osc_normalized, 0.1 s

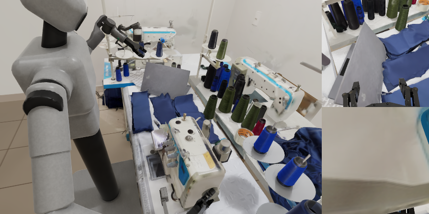R 445 -421 110, 91 39 11, -12 0 99, 72. L 361 425 310, 74 -33 -59, -39 -92 4, 72. Camera 194 -655 786, 19 74 -65, 97 -25 0

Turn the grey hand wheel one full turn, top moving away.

[-0.004, 0.001, 0.011, -0.001, 0.005, 0.005, -0.80, 0.000, 0.000, 0.000, 0.000, 0.000, 0.000, -1.00]
